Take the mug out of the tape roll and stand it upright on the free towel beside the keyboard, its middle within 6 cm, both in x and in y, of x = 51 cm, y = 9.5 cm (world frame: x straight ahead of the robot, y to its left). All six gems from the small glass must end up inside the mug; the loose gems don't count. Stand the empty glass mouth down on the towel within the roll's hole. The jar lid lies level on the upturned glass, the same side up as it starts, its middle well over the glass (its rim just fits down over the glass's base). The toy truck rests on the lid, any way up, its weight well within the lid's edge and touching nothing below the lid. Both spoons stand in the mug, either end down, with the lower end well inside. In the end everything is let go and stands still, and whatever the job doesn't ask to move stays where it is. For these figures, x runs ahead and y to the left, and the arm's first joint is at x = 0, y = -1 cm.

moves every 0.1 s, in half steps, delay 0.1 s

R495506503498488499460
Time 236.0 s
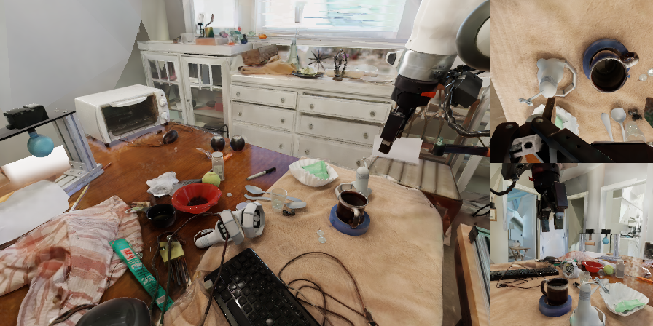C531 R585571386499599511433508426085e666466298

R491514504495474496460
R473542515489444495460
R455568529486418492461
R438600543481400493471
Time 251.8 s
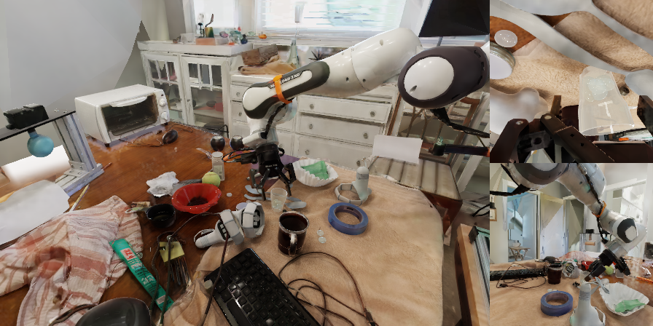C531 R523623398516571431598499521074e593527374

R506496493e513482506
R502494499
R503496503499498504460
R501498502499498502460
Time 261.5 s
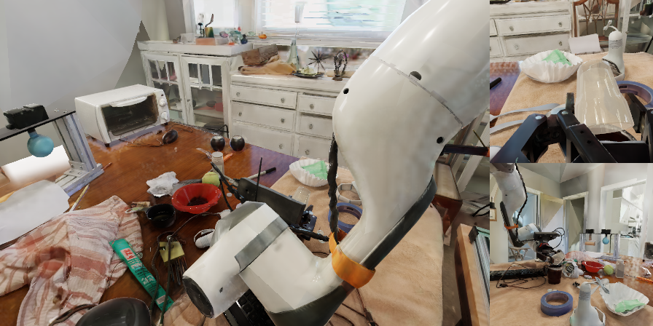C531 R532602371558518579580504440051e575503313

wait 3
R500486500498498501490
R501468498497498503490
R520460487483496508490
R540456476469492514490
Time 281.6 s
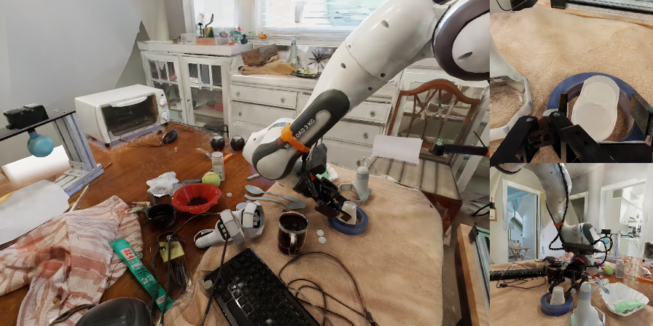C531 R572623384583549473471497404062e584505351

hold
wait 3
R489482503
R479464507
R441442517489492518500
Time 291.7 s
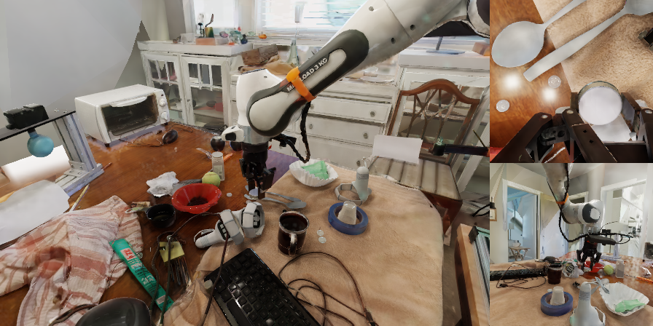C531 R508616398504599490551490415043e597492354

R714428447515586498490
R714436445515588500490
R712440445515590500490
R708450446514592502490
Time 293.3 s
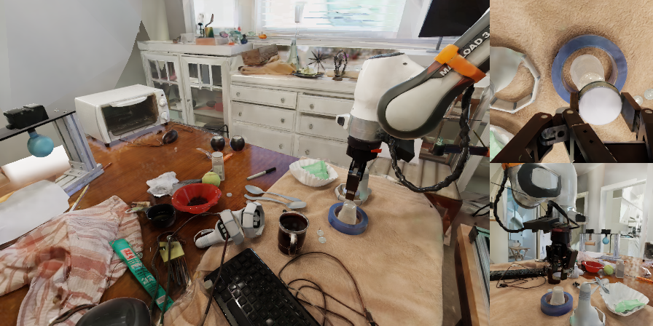C531 R570607386501600498449499414043e635464327

R511494497
R507494498
R504494499
hold
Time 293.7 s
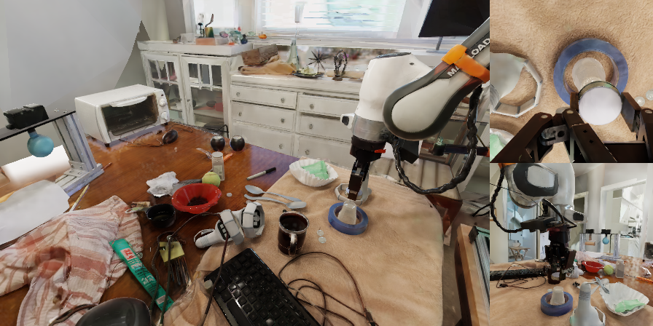C531 R571607386500600499446499416043e636463325

hold
hold
R498504501
R498504501
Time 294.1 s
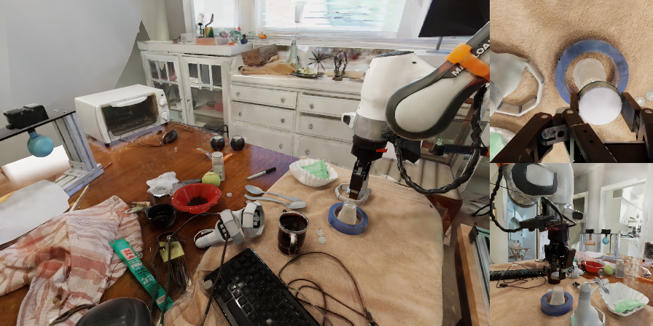C531 R572606386500600500447500415043e637463325

R498504501
R498504501
R498504501
R498504501
R496504501
R496504501
R496502501
R496502501
R495500503
R497498503
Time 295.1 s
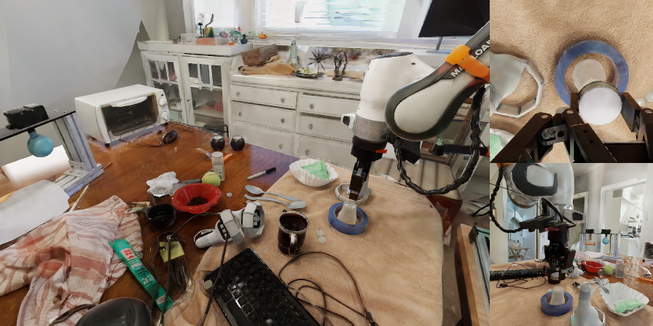C531 R572607385501600499447500415043e636463325

hold
hold
hold
hold
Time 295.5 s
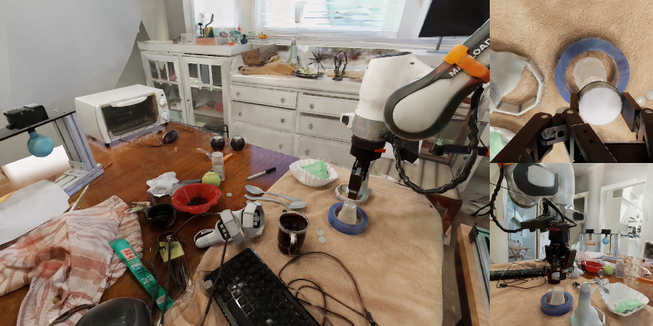C531 R571606386501600500447500415043e636463326

hold
R501512496
R501524496502500499490
R501538496
R501548496
R501550496
R503546497
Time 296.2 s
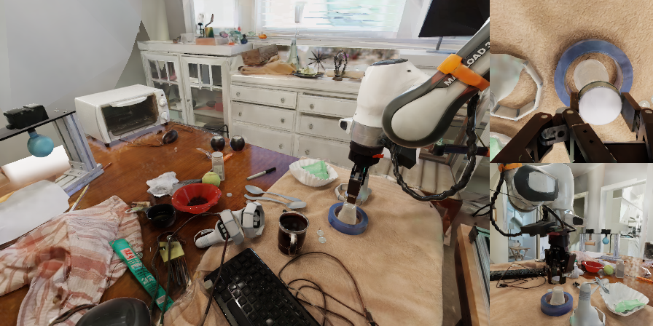C531 R571611386502600500447501415043e633464328

R503532497
R502518499
R502506499
hold
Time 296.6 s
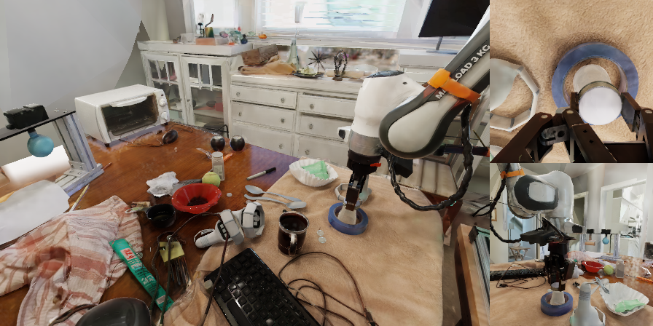C531 R572616385502600500447501415043e630465331

hold
R502502501
R502508499
R505508497
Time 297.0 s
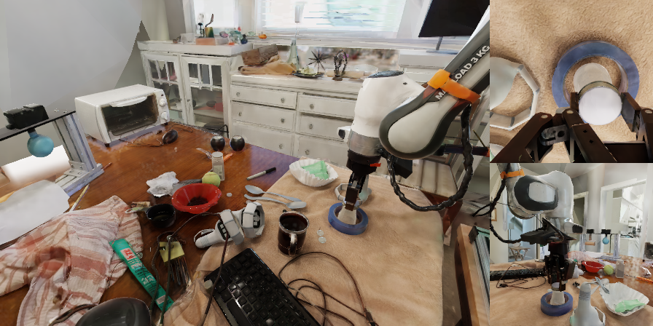C531 R571616386501600500447501415043e630465332

R505508495
R505506497
R505504497
R505504497
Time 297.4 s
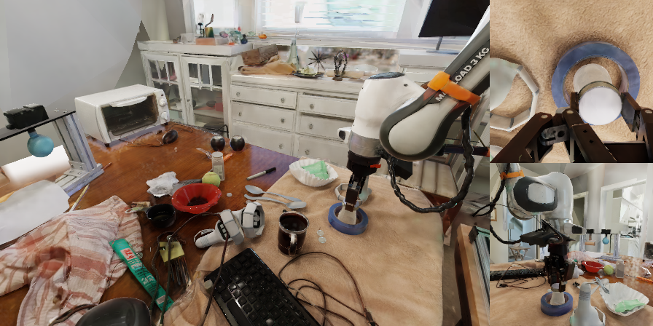C531 R571616385501600500447501415043e629466332

R505504497
R502502499
R502502499
R502502499
R504502499
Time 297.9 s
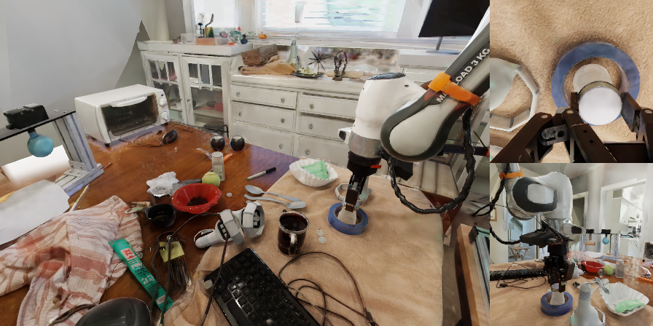C531 R571617385501600501447501415043e629466332

R504506499
R504510499
R504514499
R505520497
R505524497
R505528497
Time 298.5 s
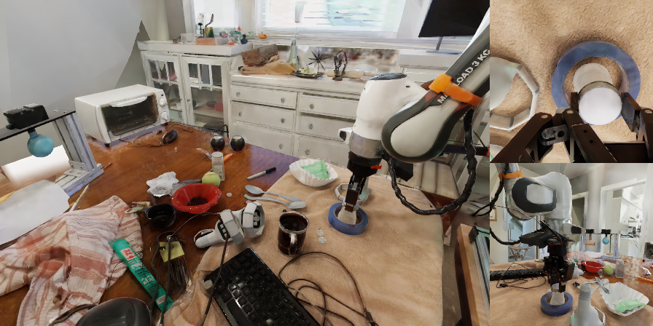C531 R571617385500600502447501415043e629466332

R505528497
R505528497
R507528496
R507528496497500495490
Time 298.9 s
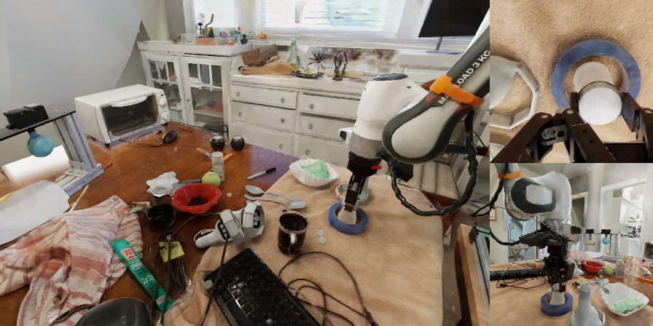C531 R571617386500600502447502415043e629466332

R507528496497500495490
R507528496497500495490
R507528496495500495490
R507528496495500495490
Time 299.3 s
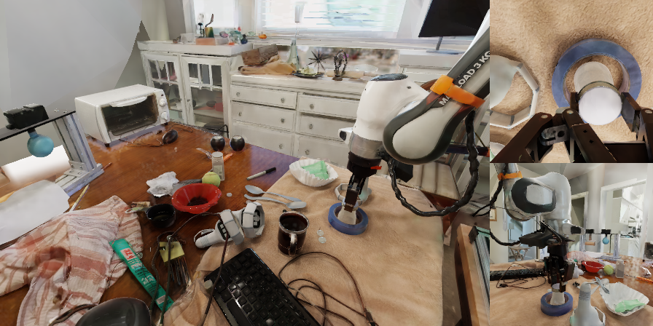C531 R571617386500600503447502415043e629466332

R505524497
R502520499
R502510499499500498490
R500498500500500500490
hold
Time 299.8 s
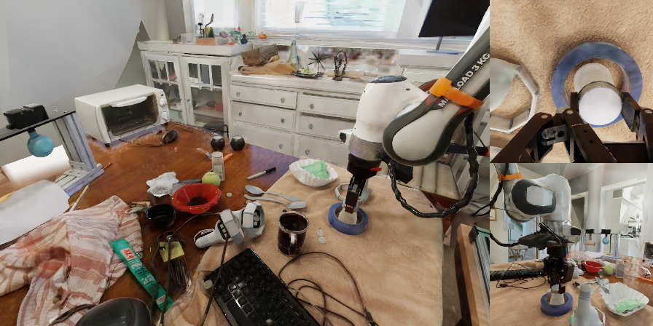C531 R571618385501600502447502415043e629466333

hold
R500498500500500500515
R500498500500500500515
R500498500500500500515
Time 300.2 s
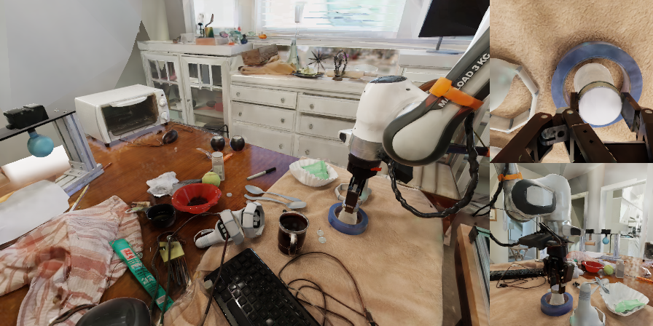C531 R571618385501600502447502415046e629466333

R500496500500500500509
R495492503
R495492503
R495492503
R495492503
R495492503
R498492501
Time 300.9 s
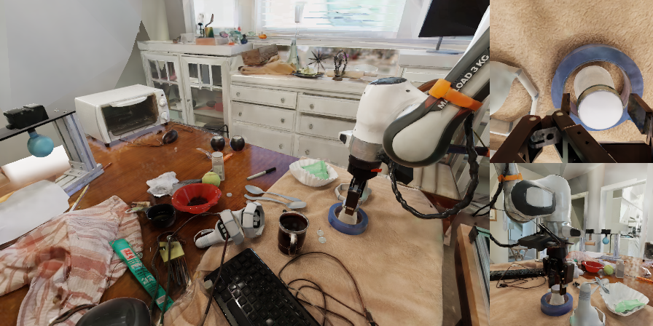C531 R572619385501600502447502415058e628466333

R498494499
R501494498
R502496499
R502498499
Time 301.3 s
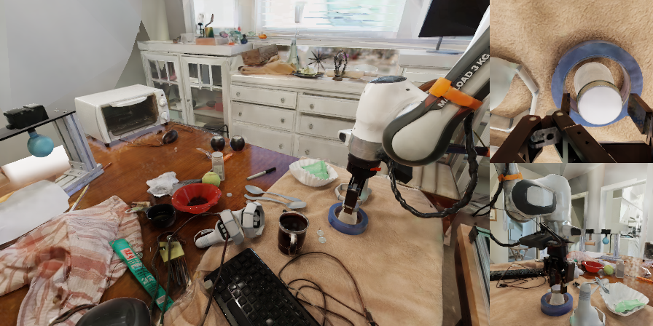C531 R571618386500600503447502415058e629466333

R505500497
R503500497
R503500497
R503500497
hold
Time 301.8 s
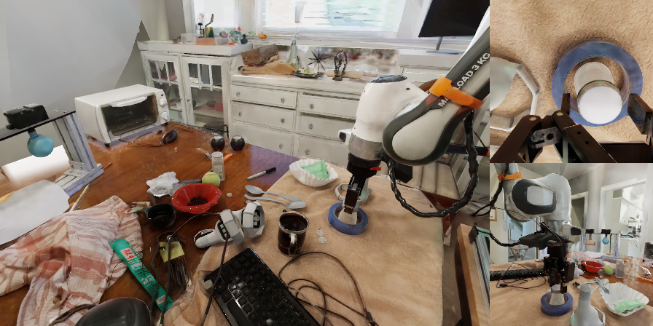C531 R571618386501600502447502415058e629466333

hold
hold
hold
R500480500
R500462500
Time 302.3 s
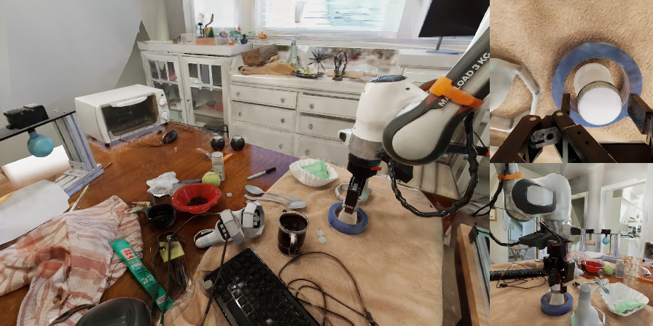C531 R571617385501600502447502415058e629466332

R475442516500498500500
R450428532499494502500
R402438560499492502464
R367458582498488501464
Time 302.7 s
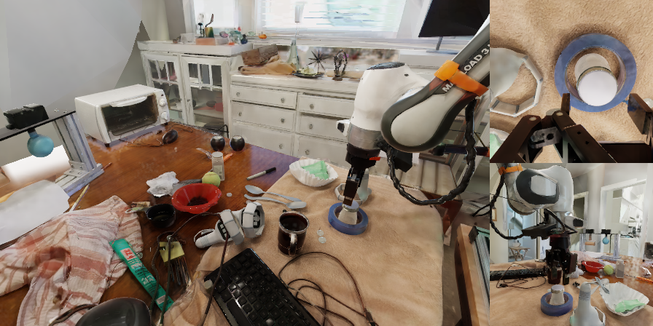C531 R568610388501600503448503415056e631465330

R342490597496486501468
R327524606494486500478
R322560610492486500488
R320584610490484499500
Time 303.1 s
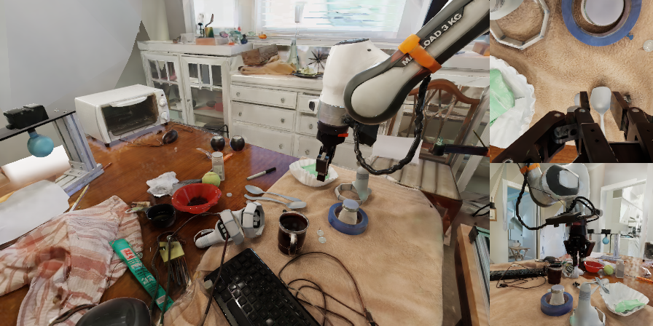C531 R552601398500600505451504413025e627466333

R336606598490486499500
R354618586490486499500
R393612557492490500500
R426600535492492500500
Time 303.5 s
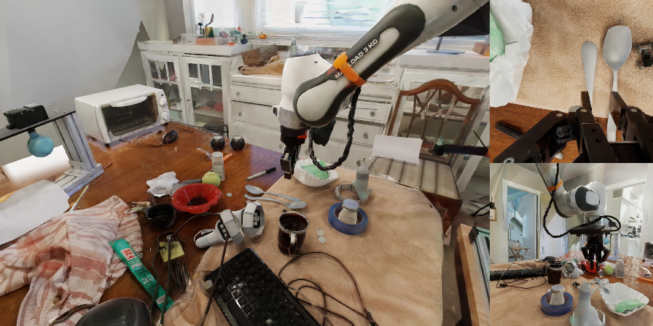C531 R531609413501600503456503410022e609478347

R454572516494494500500
R469546508495494503500
R477528502495496503500
R482520499495496503500
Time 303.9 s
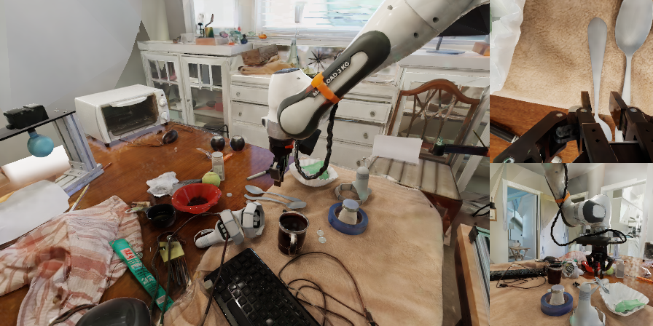C531 R524619417502600502458503409022e601487354

R484520498495496503500
R487522496495496503500
R487522496495496503500
R490518499
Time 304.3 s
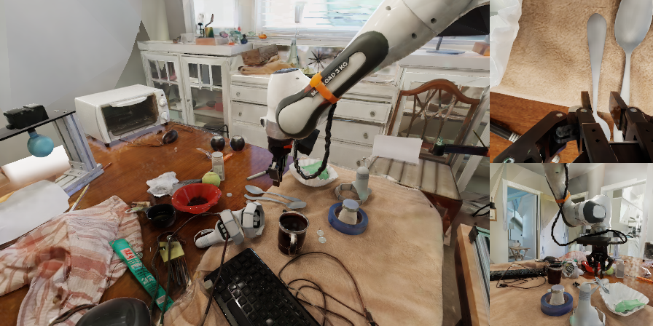C531 R523619417501600502459502409022e601488354

R493512502
R496504505
R499500504
R501496502
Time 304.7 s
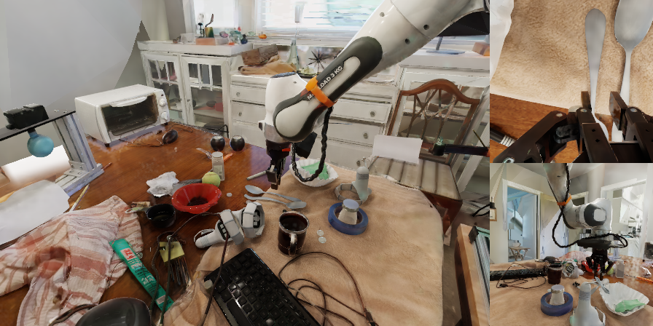C531 R522622417501600500460500408022e600490355

R502496501
R501496498
R501498496
R501498496
hold
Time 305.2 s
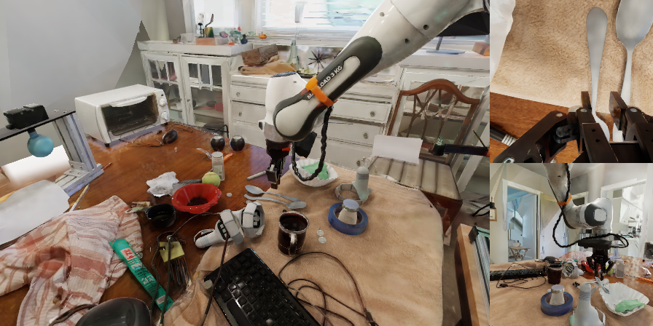C531 R522622417500600500460500408022e600490355

R502498499
R502498499
R502498499
R502498499
R502498499
R502498499
R504498499
R504498499
R504510499
R502522499
R502542499
R502558501
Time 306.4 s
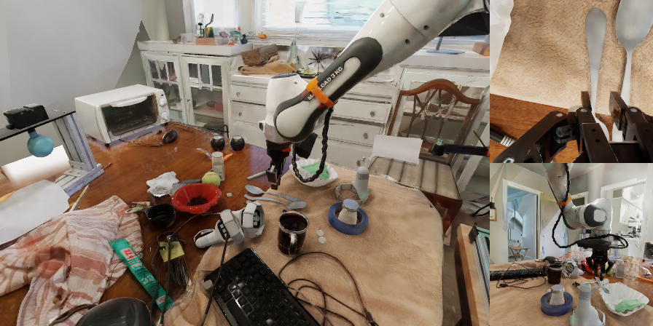C531 R522622417500600500460500408022e600490356

R499562504
R496560505
R493544509
R493528510
